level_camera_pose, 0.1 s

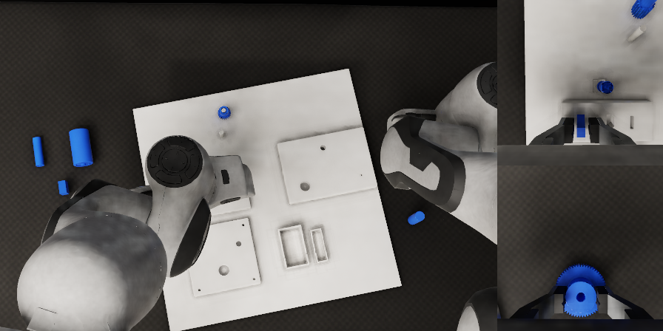R 324 1094 285, 0 100 1, 100 0 -7, 33. L -90 1093 179, 0 100 -2, 98 0 19, 17. Camera 1121, 0 98 21, 100 0 0
R581773321500600501600500493033 L477773295500600498598500519017

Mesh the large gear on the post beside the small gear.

R571762319500600500600500500023 L472756294500600499598500519019
